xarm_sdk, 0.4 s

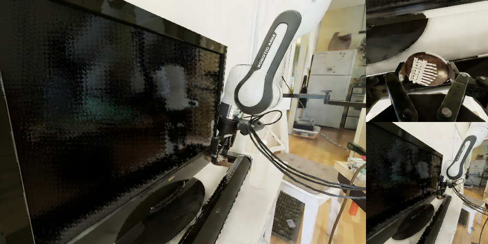R 524 -197 132, 17 -3 -99, -48 -88 -6, 69. Camera 520 456 434, 21 -95 -25, -97 -22 2
arm.set_servo_cartesian([524.2, -196.6, 131.5, -176.6, -9.3, -29.1])
arm.set_gripper_position(655)

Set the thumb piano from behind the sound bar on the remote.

arm.set_servo_cartesian([442.4, -286.0, 205.0, -176.8, -5.3, -56.3])
arm.set_gripper_position(275)
